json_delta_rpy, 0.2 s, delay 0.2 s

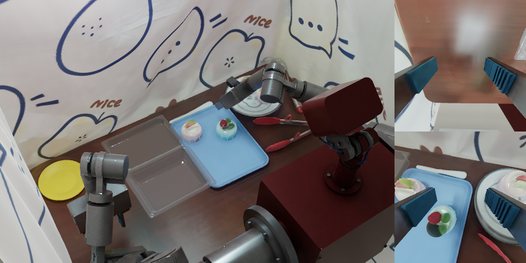R 589 -156 100, 55 10 -83, 20 -98 1, 74. L 369 381 89, -1 -1 -100, 1 -100 1, 74. Camera -305 516 1274, 54 -34 -77, -53 -85 0

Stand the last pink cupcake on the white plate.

{"right": {"position": {"x": -8.5, "y": 31.3, "z": -3.5}, "rotation": {"roll": 0.4, "pitch": -0.2, "yaw": 5.4}}}
